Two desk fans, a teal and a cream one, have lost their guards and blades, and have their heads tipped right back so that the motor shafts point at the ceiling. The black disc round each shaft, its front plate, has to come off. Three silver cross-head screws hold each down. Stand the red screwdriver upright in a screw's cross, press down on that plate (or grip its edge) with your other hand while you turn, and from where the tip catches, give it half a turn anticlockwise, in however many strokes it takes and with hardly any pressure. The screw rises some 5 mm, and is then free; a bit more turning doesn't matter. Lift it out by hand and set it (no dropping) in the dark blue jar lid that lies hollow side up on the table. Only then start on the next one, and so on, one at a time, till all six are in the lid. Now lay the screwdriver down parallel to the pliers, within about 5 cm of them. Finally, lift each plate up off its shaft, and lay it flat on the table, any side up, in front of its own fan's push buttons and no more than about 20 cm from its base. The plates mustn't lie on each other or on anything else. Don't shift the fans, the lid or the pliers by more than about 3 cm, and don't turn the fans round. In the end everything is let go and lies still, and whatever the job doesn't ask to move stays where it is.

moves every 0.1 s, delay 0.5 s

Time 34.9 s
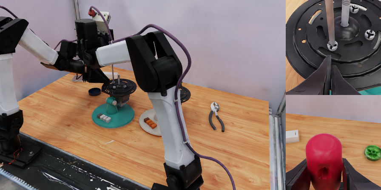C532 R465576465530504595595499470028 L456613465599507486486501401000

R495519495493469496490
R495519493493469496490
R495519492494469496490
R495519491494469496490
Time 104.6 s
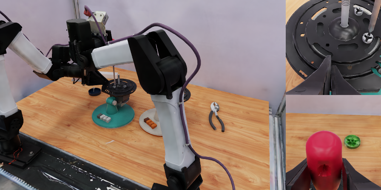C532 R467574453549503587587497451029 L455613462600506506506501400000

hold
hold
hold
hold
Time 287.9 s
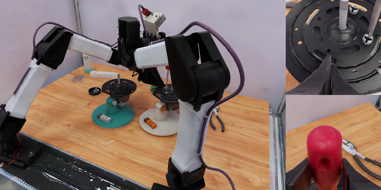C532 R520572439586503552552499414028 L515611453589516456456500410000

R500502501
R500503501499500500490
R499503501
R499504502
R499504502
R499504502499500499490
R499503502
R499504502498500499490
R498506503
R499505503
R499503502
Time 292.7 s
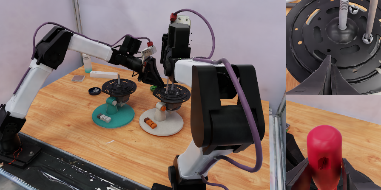C532 R523575442504508600600504496028 L515611453589516456456500410000

R486507491499466498490
R486506491500466498490
R486505490501466498490
R487504489502466498490
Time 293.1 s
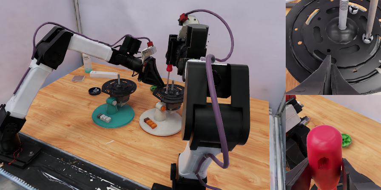C532 R523575441477506597597507523028 L515611453589516456456500410000

R487503488503466498490
R488500488504466498490
R488498487506466497490
R489497487506470497490
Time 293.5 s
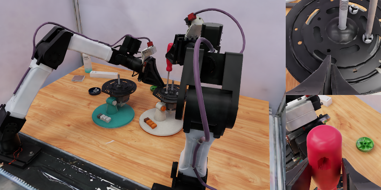C532 R523575442451506587587508549028 L515611453589516456456500410000

R491496487507474497490
R493493487507486497490
R494490488508496497490
R495486490509504496490
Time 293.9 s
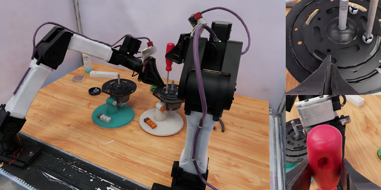C532 R522575442428504570570509571028 L515611453589516456456500410000

R496482491510508496490
R497478492510508496490
R498475494509507496490
R498472494508506497490
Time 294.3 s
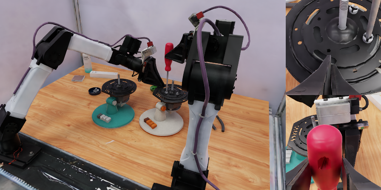C532 R521575442418504558558507581028 L515611453589516456456500410000

R497469494507505497490
R497465493506505497490
R496462494506504497490
R496459495506503497490
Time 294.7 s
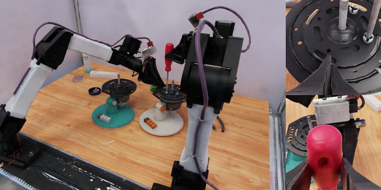C532 R521574441422504563563506577028 L515611453589516456456500410000

R496457496508502496490
R496462495509502495490
R495467494510501495490
R495472494511501495490
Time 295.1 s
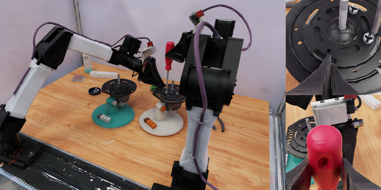C532 R522573441425505566566511575028 L515611453589516456456500410000

R495472494512501494490
R495471494513500494490
R495471494513500494490
R495472494513500494490
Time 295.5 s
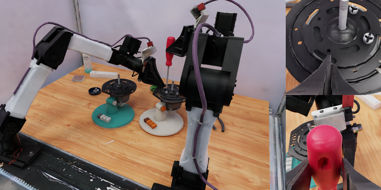C532 R522569441426506567567514573028 L515611453589516456456500410000

R497478496511500495490
R499488500508500496490
R501498503504500498490
R502504504
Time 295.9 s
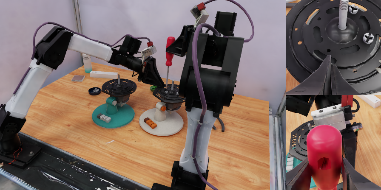C532 R522567441426506567568513572028 L515611453589516456456500410000

R502505504
R502506503
R501507503
R501506503
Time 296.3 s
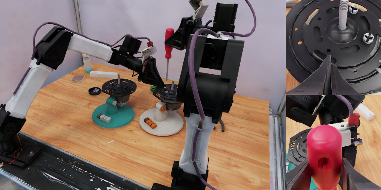C532 R520560439426503567567502574028 L515611453589516456456500410000

R501506502
R501504501
R500502500
hold
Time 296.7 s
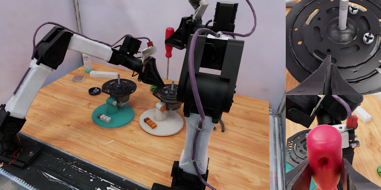C532 R520560439426502567567501574028 L515611453589516456456500410000

hold
hold
hold
hold
